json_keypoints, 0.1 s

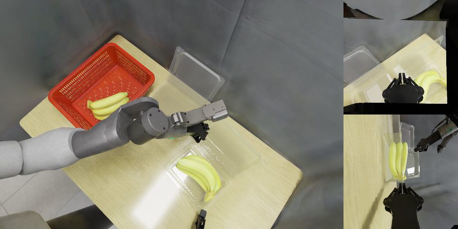R 345 -275 64, 93 36 -3, 3 0 100, 3. L 540 -102 167, 58 -35 -73, -51 -86 1, 4. Camera 353 -124 747, 23 22 -95, 68 -73 0
{"right": {"points": [232.7, -317.8, 67.5, 344.5, -275.2, 52.6, 345.1, -275.2, 76.1]}, "left": {"points": [470.1, -59.5, 255.5, 533.5, -112.4, 167.6, 545.8, -91.7, 167.3]}}

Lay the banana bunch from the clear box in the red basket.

{"right": {"points": [229.8, -310.2, 67.6, 344.0, -274.2, 54.4, 344.5, -274.2, 74.4]}, "left": {"points": [449.4, -69.2, 248.5, 505.2, -129.9, 159.2, 525.2, -96.8, 157.6]}}
